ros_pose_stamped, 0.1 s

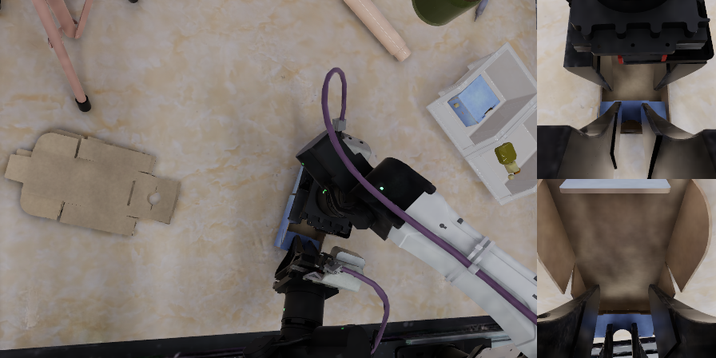R 271 -37 14, -2 0 -100, -33 -94 1, 49. L 231 -19 44, 85 -29 -44, -33 -95 -1, 22. Camera 302 199 703, 5 -24 -97, -1 -97 24
right_pose: {position: {x: 0.2706, y: -0.0372, z: 0.0144}, orientation: {x: 0.986, y: -0.166, z: -0.009, w: 0.003}}
right_gripper: {position: 0.0492}
left_pose: {position: {x: 0.2307, y: -0.0191, z: 0.0439}, orientation: {x: 0.838, y: -0.144, z: 0.521, w: 0.082}}
left_gripper: {position: 0.0219}

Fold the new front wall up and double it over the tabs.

right_gripper: {position: 0.0499}
left_pose: {position: {x: 0.2306, y: -0.0182, z: 0.0490}, orientation: {x: 0.838, y: -0.144, z: 0.520, w: 0.081}}
left_gripper: {position: 0.0215}
